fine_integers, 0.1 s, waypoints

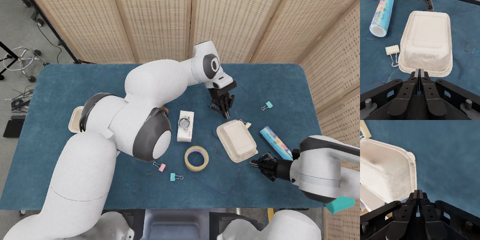R 286 -315 39, 27 61 -74, -72 -38 -58, 1. L 499 -202 44, -60 -42 -68, -57 82 0, 1. Camera 139 -8 856, 37 2 -93, 5 -100 0
28636,-31530,3892,-21414,11014,534,108,49910,-20184,4387,6920,-22333,3047,137

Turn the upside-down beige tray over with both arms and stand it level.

29028,-31351,3698,-21321,10898,421,8,49788,-20156,3852,6779,-22424,2911,8
